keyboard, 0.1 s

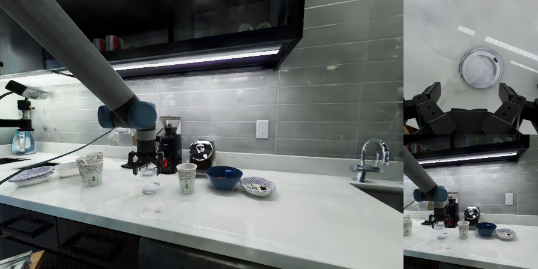R -238 228 587, -5 100 8, 99 4 10, 85. Camera 310, 0 10 100, 100 0 0

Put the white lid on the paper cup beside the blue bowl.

-
